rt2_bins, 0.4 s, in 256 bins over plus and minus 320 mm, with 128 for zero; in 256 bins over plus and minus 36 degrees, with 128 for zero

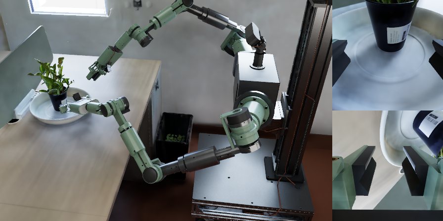R 739 -36 124, 65 15 -74, 41 76 50, 28. L 788 162 91, 72 -60 -36, -64 -77 0, 73. Camera 157 1492 1012, 11 -82 -56, -99 -14 0

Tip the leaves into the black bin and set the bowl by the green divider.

1 128 128 128 128 128 128 162 128 128 128 128 128 127 1
